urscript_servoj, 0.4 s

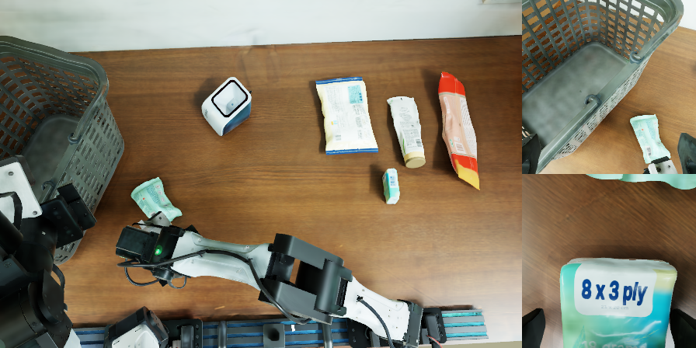R joints 71 135 103 -48 8 34, 176 207 16, 19 12 -97, 60 -80 2, 80. L joints 28 49 80 -69 6 4, 199 339 375, 73 29 -62, 37 -93 0, 89. Camera 15 30 919, 36 -2 -93, -5 -100 0
servoj([1.2436, 2.3552, 1.7972, -0.8431, 0.1465, 0.5949]) # right
rq_move(44) # right
servoj([0.4921, 0.8537, 1.3958, -1.2080, 0.0992, 0.0759]) # left
rq_move(19) # left

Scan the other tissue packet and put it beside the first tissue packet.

servoj([1.2350, 2.3584, 1.8017, -0.8464, 0.1372, 0.5905]) # right
rq_move(210) # right
rq_move(18) # left
